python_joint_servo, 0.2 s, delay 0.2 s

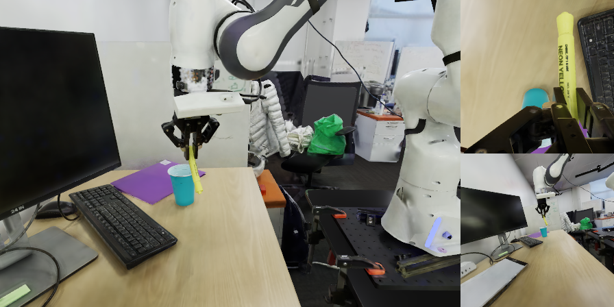R joints 9 4 -9 -128 -18 136 75, 558 -40 243, 9 -21 -97, 90 44 -1, 17. Camera 456 562 469, 1 -94 -35, -100 -1 0
arm.servo_j([0.156, 0.078, -0.161, -2.231, -0.307, 2.381, 1.304])
arm.gripper.move(0.017)

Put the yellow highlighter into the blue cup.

arm.servo_j([0.159, 0.214, -0.271, -2.100, -0.810, 2.360, 1.781])
arm.gripper.move(0.000)
